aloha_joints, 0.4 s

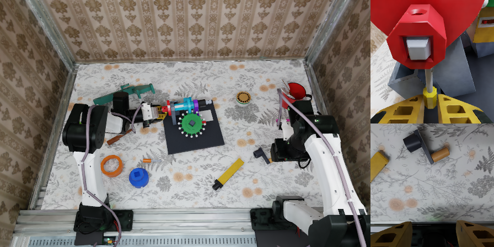R joints -2 62 60 -82 -1 -1, 167 -303 166, 9 1 -100, 1 -100 -1, 39. L joints -9 123 54 35 63 55, 414 108 56, 27 -93 -25, -91 -16 -39, 10. Camera -161 0 965, 50 2 -87, 0 -100 -2
[-0.165, 2.139, 0.951, 0.613, 1.096, 0.958, 0.11, -0.043, 1.086, 1.044, -1.432, -0.017, -0.019, 0.42]

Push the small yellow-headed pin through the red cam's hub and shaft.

[-0.162, 2.114, 0.947, 0.596, 1.099, 0.961, 0.00, -0.043, 1.086, 1.044, -1.432, -0.017, -0.019, 0.42]
